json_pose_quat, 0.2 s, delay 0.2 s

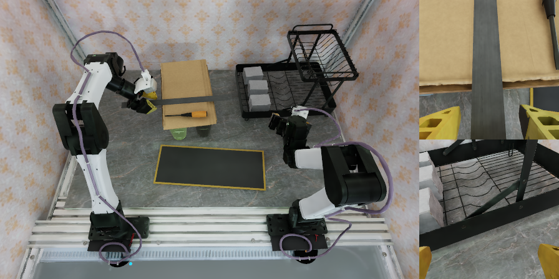R 384 -330 96, 88 -23 -41, -29 -95 -9, 96. L 426 197 165, 1 -71 -71, -100 -5 3, 53. Camera -131 -2 854, 49 -1 -87, -2 -100 0
{"right": {"position": [0.384, -0.330, 0.096], "rotation": [0.044, 0.826, -0.146, 0.543], "gripper": 0.096}, "left": {"position": [0.426, 0.197, 0.165], "rotation": [0.275, 0.673, -0.633, 0.266], "gripper": 0.053}}

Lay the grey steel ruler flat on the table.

{"left": {"position": [0.428, 0.198, 0.167], "rotation": [0.264, 0.676, -0.632, 0.271]}}
